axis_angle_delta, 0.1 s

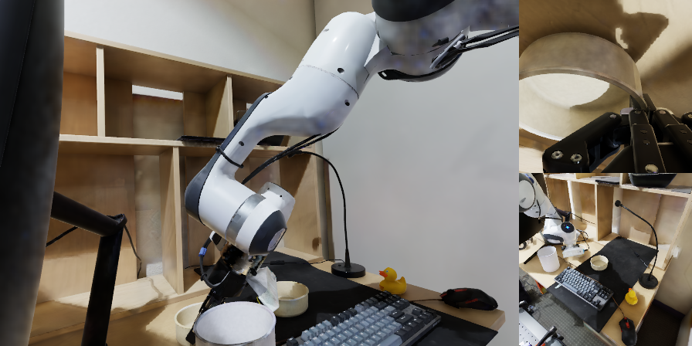R 636 289 35, 32 45 -83, -82 57 -1, 6. Camera 111 450 331, 84 -54 5, -54 -84 -5

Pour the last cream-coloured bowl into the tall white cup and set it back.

position: 0.4 -0.6 -0.5; rotation: -0.61 -0.74 0.29 2.1; gripper: 0.0
